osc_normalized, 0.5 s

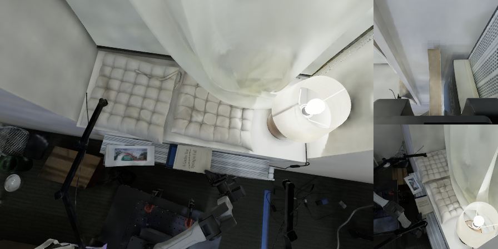R 404 -143 -108, 70 71 -8, -4 -7 -100, 21. Camera 364 -45 1046, 22 8 -97, 33 -95 0

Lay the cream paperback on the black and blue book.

[0.000, -0.008, -0.131, 0.001, 0.004, 0.000, 1.00]
